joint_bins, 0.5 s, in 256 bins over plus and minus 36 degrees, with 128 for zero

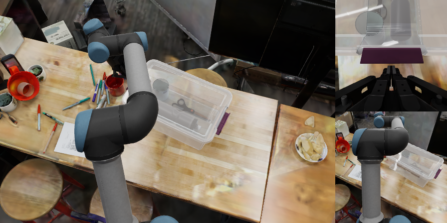R joints -155 -49 62 -86 -111 131, 604 336 146, -10 -45 -89, -98 22 0, 1. Camera -116 -39 1270, 46 12 -88, 26 -97 0

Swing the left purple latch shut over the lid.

104 88 183 65 185 95 0
